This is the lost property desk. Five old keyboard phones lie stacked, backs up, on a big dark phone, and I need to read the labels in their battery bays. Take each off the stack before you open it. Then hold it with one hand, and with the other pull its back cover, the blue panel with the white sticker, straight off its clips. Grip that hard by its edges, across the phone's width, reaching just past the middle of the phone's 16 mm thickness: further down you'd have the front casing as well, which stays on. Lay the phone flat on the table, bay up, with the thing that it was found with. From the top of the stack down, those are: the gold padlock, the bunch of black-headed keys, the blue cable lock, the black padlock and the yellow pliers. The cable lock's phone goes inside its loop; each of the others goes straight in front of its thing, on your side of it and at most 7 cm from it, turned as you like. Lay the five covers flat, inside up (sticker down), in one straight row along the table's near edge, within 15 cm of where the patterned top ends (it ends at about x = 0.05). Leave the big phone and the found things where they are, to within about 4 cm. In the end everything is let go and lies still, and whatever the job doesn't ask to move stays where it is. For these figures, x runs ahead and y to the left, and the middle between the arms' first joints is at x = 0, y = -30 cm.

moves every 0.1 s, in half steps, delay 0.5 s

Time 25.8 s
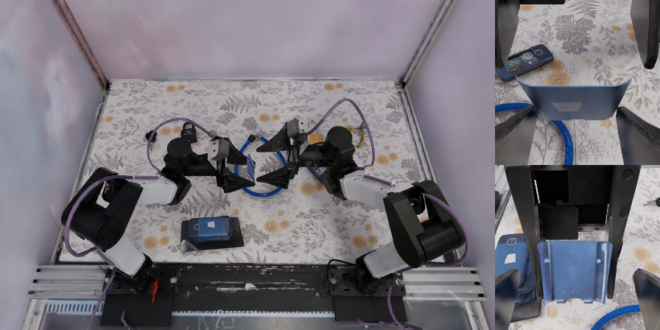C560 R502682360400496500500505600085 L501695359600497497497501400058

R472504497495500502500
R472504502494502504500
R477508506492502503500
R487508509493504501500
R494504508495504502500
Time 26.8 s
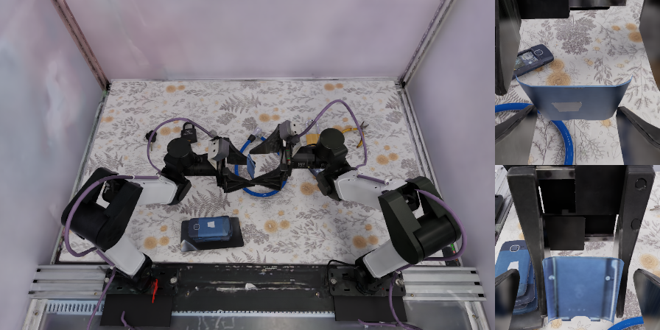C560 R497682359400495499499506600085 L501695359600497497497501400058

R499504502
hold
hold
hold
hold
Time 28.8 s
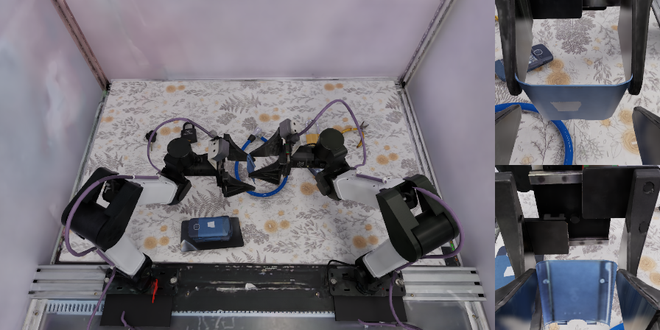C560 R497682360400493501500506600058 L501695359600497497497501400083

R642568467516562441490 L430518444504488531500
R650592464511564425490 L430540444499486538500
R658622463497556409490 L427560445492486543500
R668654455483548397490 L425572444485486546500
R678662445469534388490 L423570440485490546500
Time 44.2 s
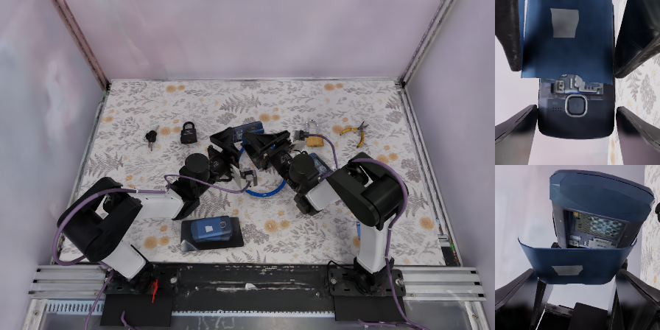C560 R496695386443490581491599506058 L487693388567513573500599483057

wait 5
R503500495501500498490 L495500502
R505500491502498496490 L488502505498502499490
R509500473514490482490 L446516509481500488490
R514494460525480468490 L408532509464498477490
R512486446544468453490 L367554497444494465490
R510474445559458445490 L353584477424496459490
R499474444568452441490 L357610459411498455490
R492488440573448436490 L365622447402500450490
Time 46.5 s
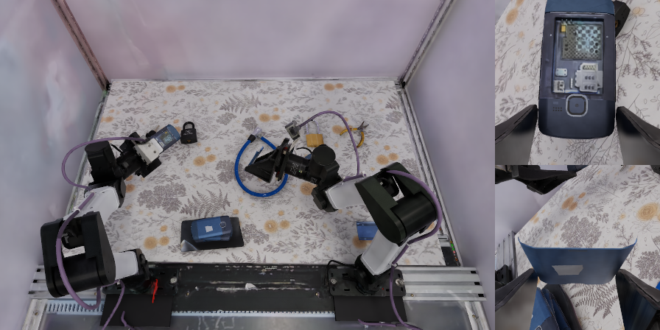C560 R498696368407496537527561574058 L420707388552534579560552439057

R499476493530484499490 L534572468482504473490
R500476500518492500490 L533564470487506478490
R500476504511496501490 L533552470489506478490
R499474506508498502490 L533540470489506481490
R501474507506498501490 L533532470489506481490
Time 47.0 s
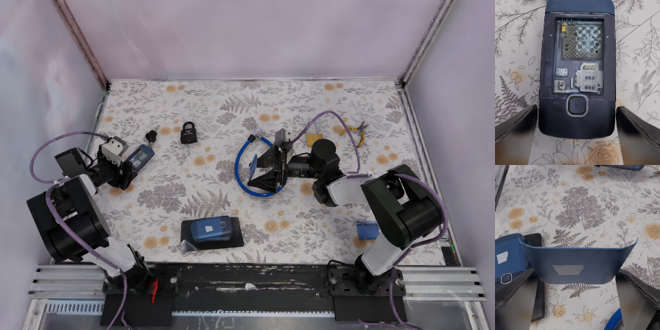C560 R496695360400499505505515599058 L401725382544548575582513444057

R501476507 L534532468488506480490
R502486505 L535534466488506480490
L536534464486506479490
R500506500 L534530468488506480490
R500506500 L524518479492506485490
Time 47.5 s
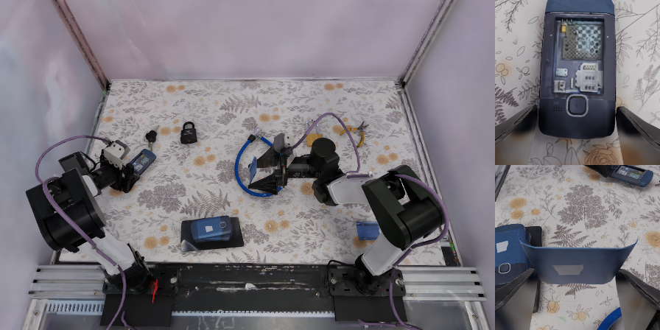C560 R496695359400499500500506600058 L401730382545549575582510444057

L515508488496504491490
L509502491496502494490
L505502494
L502502496
hold
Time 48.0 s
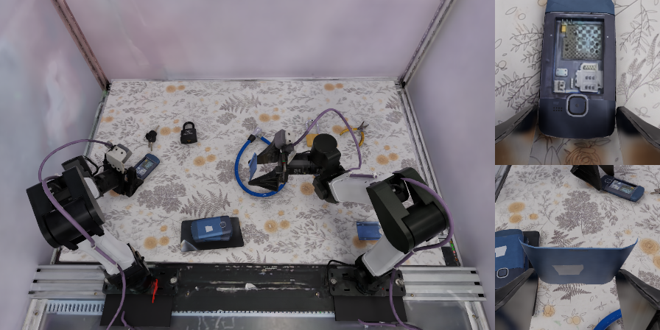C560 R496692359400499500500504600058 L404734380548549573582504443057

hold
hold
L497492501503500504528
L497484501506500505528
L497462501513500509526
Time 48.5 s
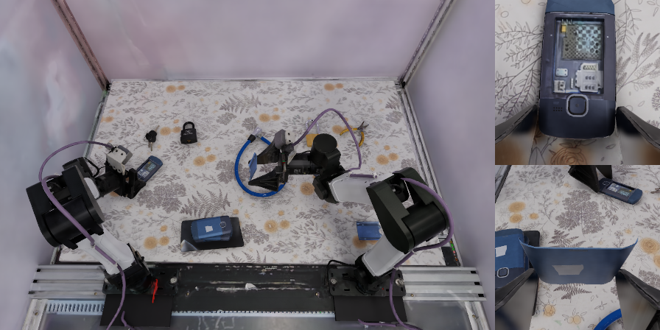C560 R496692359400499500500504600058 L406734378551548571581499442057

L497442501520500514500
L512424499526502515500
L526418497528506512500
L570422486525516499500
L609424479523526489500
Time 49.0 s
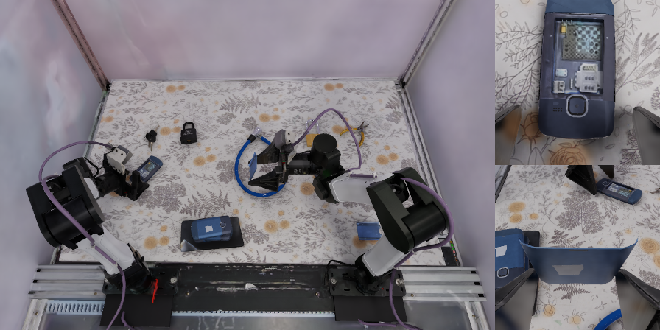C560 R496692359400499500500504600058 L406734378552548571581499442083

L641422473522536482500
L654418471523540478500
L651412471522542475500
L651412471519542471500
L650412471515544470500
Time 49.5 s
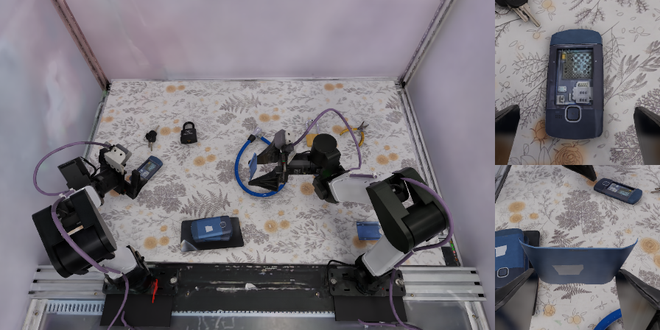C560 R496692359400499500500504600058 L410721377552539576579512440084

L650412471514544469500
L650410471511546470500
L649404472509548469500
L646404473509548469500
L642400480507548468500
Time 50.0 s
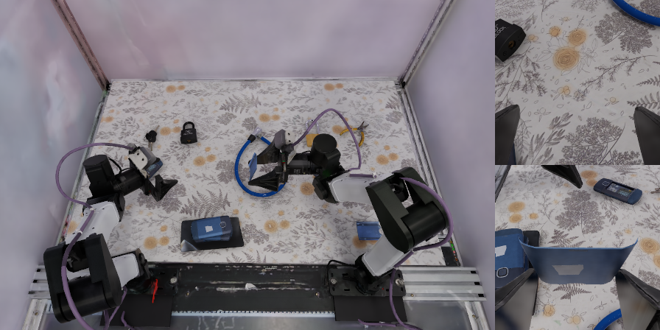C560 R496692359400499500500504600058 L440707370576521561560511421084

L629402489511542474500
L615408495512538477500
L589430502511528483500
L571452507508522488500
L556470508506516492500
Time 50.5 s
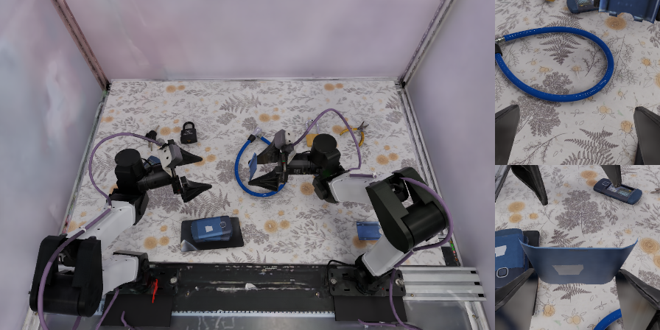C560 R496692359400499500500504600058 L470696361596506529529501404084

L550474507505512494500
L541476507507508495500
L531476509507504495500
L523476512507500495500
L519476512507496495500
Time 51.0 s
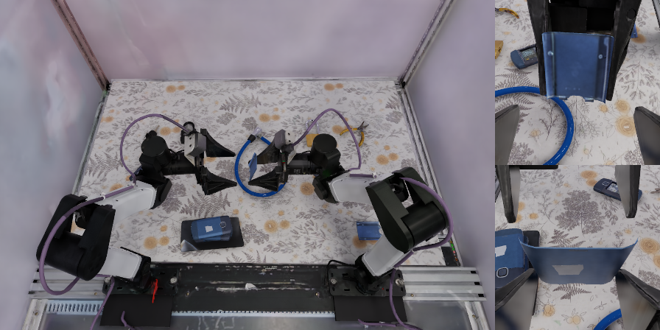C560 R496692359400499500500504600058 L489687359600497503503499400084

L516478513507496495500
L514478512507494495500
L513478514507494495500
L513478514507494495500
L512480513507494495500
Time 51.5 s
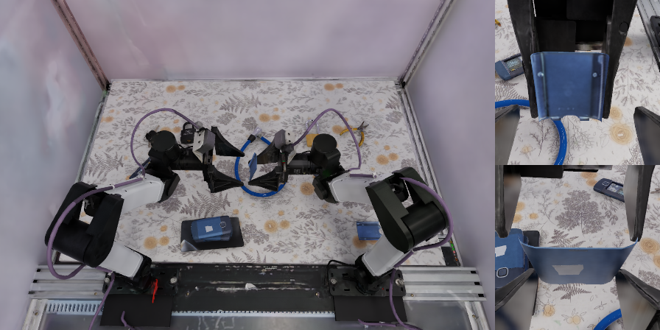C560 R496692359400499500500504600058 L494687358600497496495498400084

L507486513506494496500
L504494511503494499500
L503498508
L500500504
L500504500
L498506499
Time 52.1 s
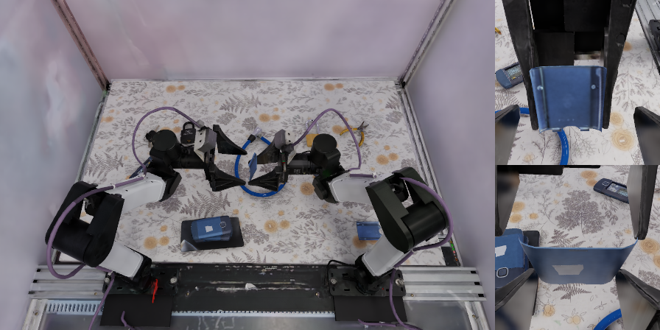C560 R496692359400499500500504600058 L496685358600495495495501400084

L499504497
L499504497
hold
hold
hold
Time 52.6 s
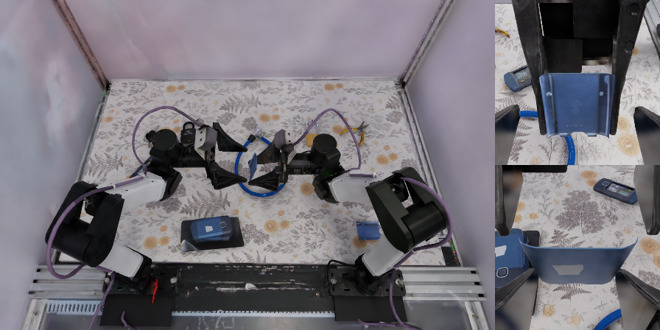C560 R496692359400499500500504600058 L496684360600494497497502400084

hold
L504496497501500498500
L508494497500500496500
L519490498499500493500
L525486499500500491500
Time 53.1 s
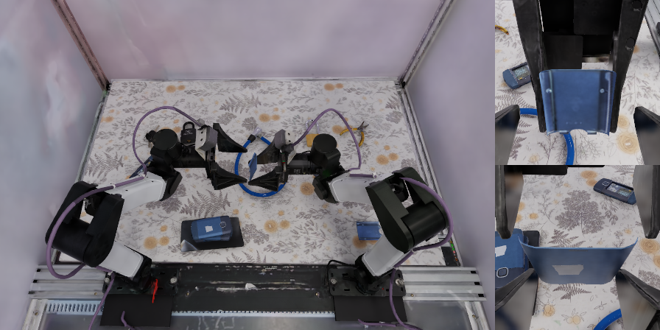C560 R496692359400499500500504600058 L496684360600495497497501400084

L525490504498498490500
L520488505500498491500
L512486508502498492500
L507486508501498494500
L504488506
L504492506
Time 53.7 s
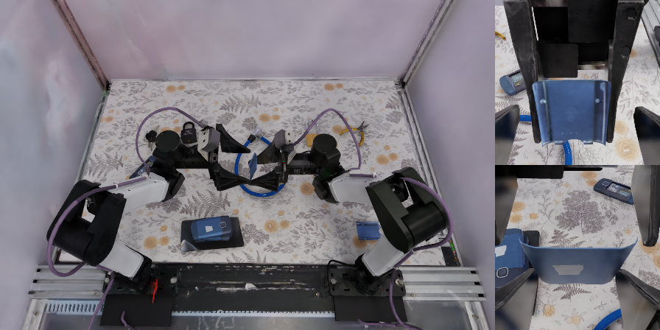C560 R496692359400499500500504600058 L499684359600494496496501400084

L503494504
L502496505
L503496504
L503496504
hold
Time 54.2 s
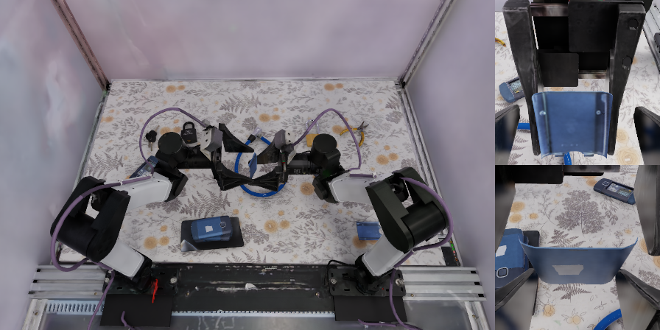C560 R496692359400499500500504600058 L500683359600491496496501400084

hold
hold
hold
hold
L500502500500500500460
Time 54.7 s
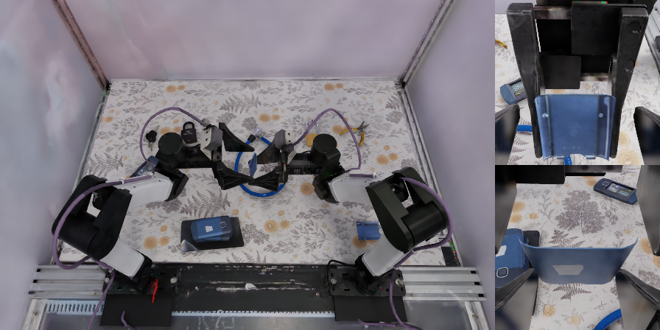C560 R496692359400499500500504600058 L501683359599490497497501400084

L500502500500500500460
L500502500500500500460
L498502499500500500460
L498502499500500500460
L498502499500500500460
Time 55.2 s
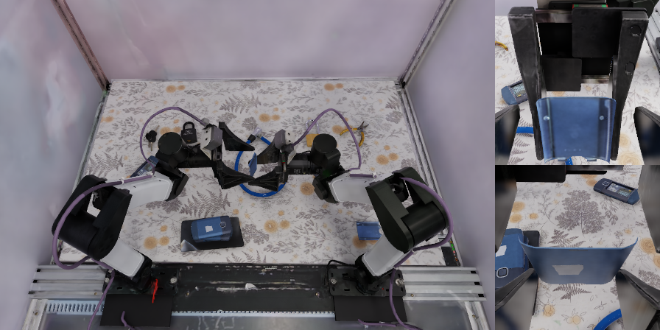C560 R496692359400499500500504600058 L501682360599490497497501400078

R503500499500500500528
R504500500499500502528
R521500499500500500527 L496502500
R538500499 L492504498
R566498511499508497500 L488512492494498504490
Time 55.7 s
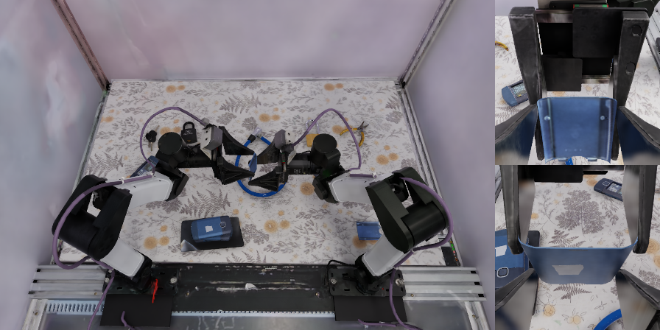C560 R496692359400499499499504600058 L501682360599490497497501400058

R583488518500512496500 L488522485489496508490
R597474538501524489500 L498544470476492521490
R603468557502532483500 L509556455468486533490
R607474572496538473500 L521566446467484548490
R609476587491542469500 L525586441466484563490
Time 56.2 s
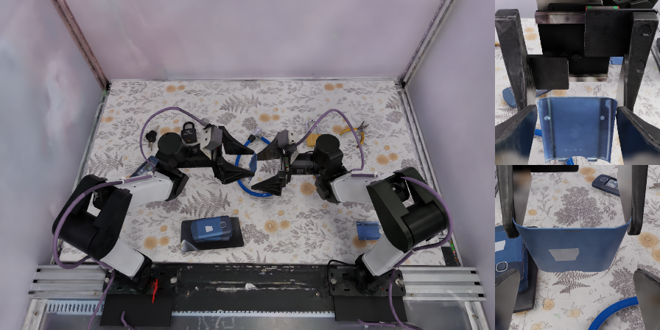C560 R500693360400500501501506600085 L501682360599489497497502400058

R611480590487542464500 L522604448470484581490
R614490585482542460500 L519606454478488592490
R599498566481534463500 L510608449490496603490
R582506551480528465500 L501614445496504610490
R551522524480516477500 L491626442505512619490
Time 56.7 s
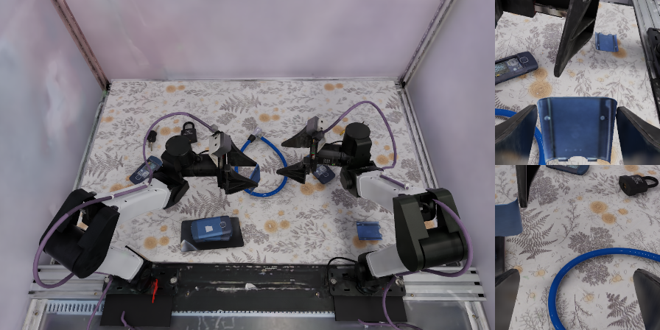C560 R519689372403507521522504598085 L504687352600502501501489401058

R529522506483508485500 L482626439511520624490
R513512496491502491500 L470616444517528616490
R505498498 L464604452520532607490
R504488505 L450596470516524580490
R504484506 L447586484510516555490
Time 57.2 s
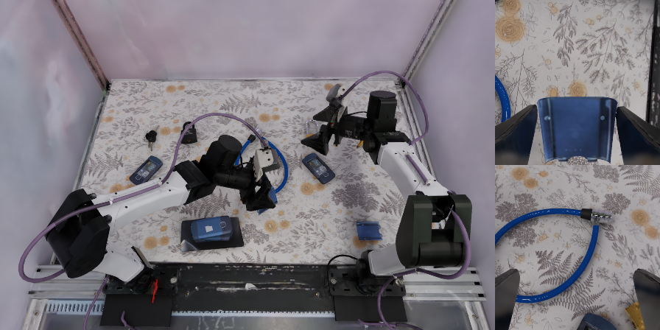C560 R538683389414526544546502589085 L514701343587549501510484402058

R502486505 L450574497504508531490
R501494503 L464566500503504517490
L475564496500504509490
L486562497500504504490
L494546499
